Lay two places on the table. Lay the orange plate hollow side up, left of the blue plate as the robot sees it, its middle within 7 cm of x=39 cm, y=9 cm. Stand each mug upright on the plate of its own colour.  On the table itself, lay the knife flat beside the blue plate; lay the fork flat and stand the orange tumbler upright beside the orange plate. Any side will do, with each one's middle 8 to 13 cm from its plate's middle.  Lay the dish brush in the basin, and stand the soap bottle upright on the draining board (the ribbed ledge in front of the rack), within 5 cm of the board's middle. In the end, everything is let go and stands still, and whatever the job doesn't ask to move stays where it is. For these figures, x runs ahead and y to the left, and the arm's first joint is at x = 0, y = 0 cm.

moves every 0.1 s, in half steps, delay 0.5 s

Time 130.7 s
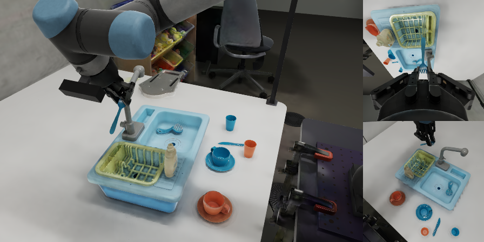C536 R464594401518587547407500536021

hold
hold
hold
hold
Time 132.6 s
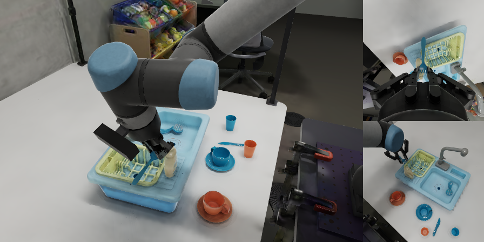C536 R487612370515593535421490560021

R597534438494524506490
R557520465496516504490
R528510483498508502490
R512506492
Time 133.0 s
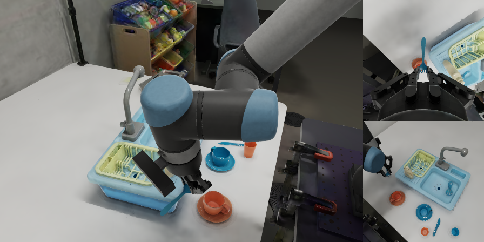C536 R511623350515595526438489577021

R506502496
hold
hold
hold
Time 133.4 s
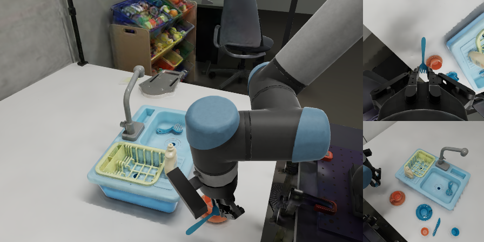C536 R525628341515597521448490585021

hold
hold
R498512500498510504490
R498524500496518508490
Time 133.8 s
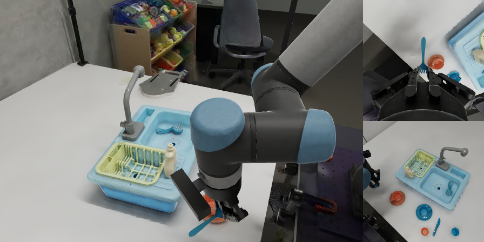C536 R526628341515597520449490585021

R498536500494528510490
R500536502494526510490
R500540504494530510490
R502544506492532512490
R502548506492536512490
R502542508492532512490
R502544508492534512490
